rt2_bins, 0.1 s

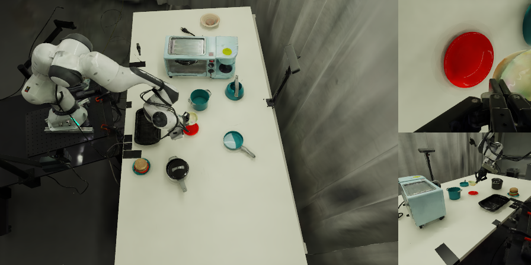R 603 -262 115, 39 31 -87, 68 54 50, 3. Camera 474 -960 1403, 12 43 -89, 96 -29 -1

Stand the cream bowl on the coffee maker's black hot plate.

0 128 128 128 128 128 128 254
